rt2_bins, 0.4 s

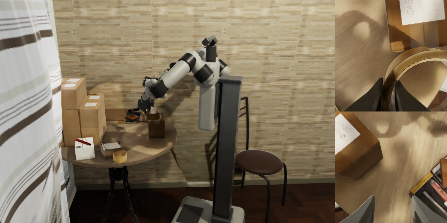R 481 -247 230, 19 58 -79, 95 -31 0, 39. L 425 40 198, 10 -36 -93, -95 -31 1, 12. Base. Camera -337 1729 883, 32 -88 -34, -94 -34 0

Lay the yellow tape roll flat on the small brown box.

0 128 128 128 128 128 128 141 138 93 130 129 126 120 255 128 128 128
